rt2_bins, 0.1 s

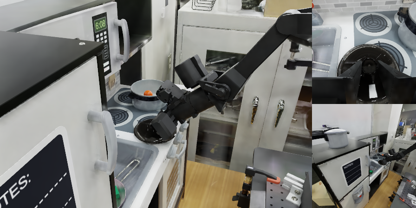R 466 -87 34, 76 -6 -64, -8 -100 -1, 23. Camera 237 537 477, 30 -81 -50, -94 -35 0

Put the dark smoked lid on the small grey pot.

0 128 128 132 129 127 128 255
